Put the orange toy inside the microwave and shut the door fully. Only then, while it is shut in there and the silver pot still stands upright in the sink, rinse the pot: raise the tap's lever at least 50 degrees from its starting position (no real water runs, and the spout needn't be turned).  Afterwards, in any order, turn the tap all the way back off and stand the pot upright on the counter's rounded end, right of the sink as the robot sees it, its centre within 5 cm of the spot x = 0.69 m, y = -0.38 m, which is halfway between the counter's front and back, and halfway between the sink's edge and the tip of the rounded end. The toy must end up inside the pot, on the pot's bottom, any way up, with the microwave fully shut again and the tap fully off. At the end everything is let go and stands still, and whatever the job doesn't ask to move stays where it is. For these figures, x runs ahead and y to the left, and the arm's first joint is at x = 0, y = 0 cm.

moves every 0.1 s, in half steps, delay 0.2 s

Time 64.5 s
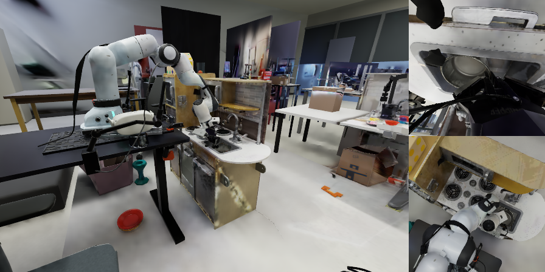C520 R523625543536593510444512582008e443476537

R500388500
R497382499
R494388499
R491412497
R488436496
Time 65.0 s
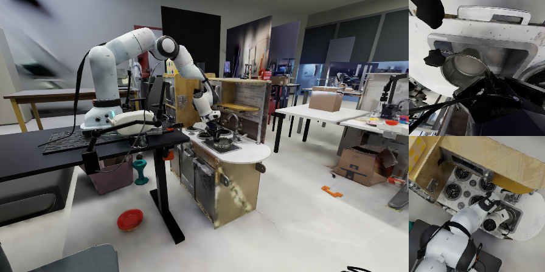C520 R524612544536592511443512581008e442467535

R487458494
R490472495
R492482495
R498488497
R501490497
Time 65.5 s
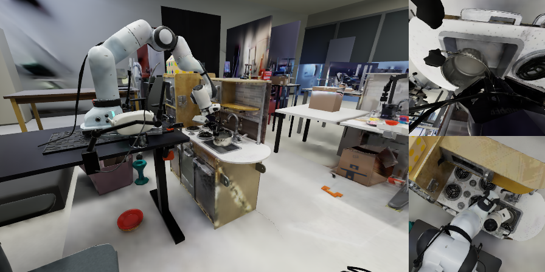C520 R523602544535593512443511581008e441457531

R505490497
R505490497
R504490499
R503494501
hold
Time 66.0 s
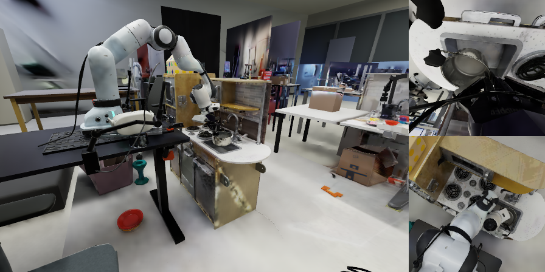C520 R523601544535593511443512582008e441456531

hold
hold
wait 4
R517502486500502500493
R536502474500506500493
R565502450500512500493
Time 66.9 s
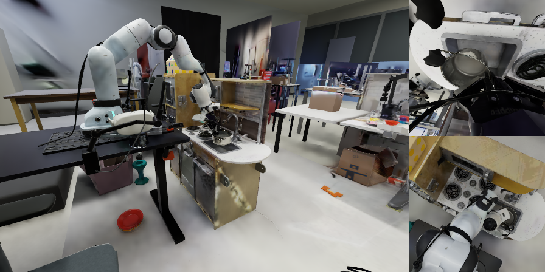C520 R523601543536593510444512582008e441455530

R587506432500516500493
R603514421501518502493
R613518417501520502493
R625520421500520500493
R631522427497520499493
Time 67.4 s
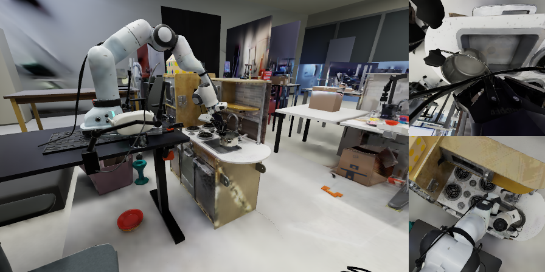C520 R536598532536593508452512587008e442457529

R631524434497518499493
R628524440496516498493
R610532457498510497493
R593538470498506497493
R565548493
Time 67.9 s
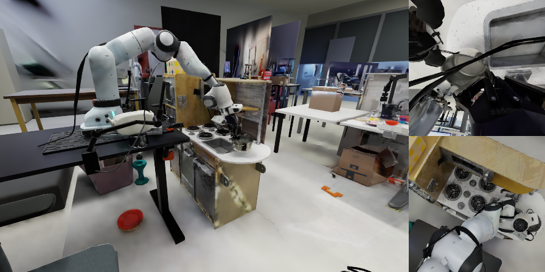C520 R555598515536593502465511593008e446468528

R545556504
R532550513
R524542515
R523532516
R521524515
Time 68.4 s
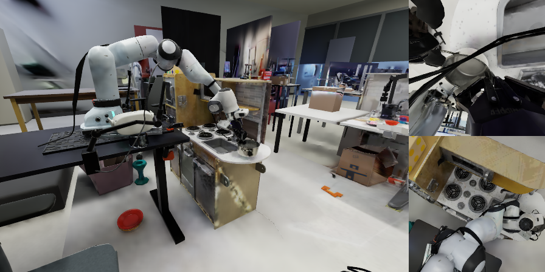C520 R563604510537593500469512594008e448478526

R522518512
R519514511
R518512510
R517510511
R517510511
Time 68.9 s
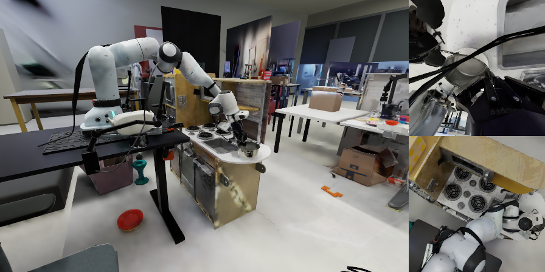C520 R563607511537593500469512594008e449482526

R517510511
R514510510
R511506510
R507504507
R502502506
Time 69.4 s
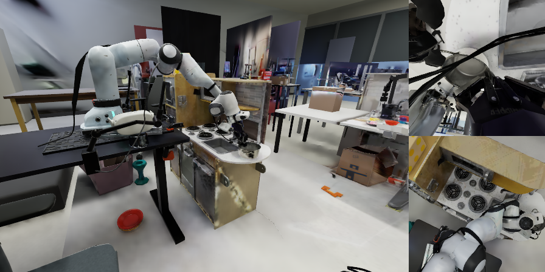C520 R565608511537593501468512594008e449484526

R498502504
R495502503
R495502503
R494502502
R496502501
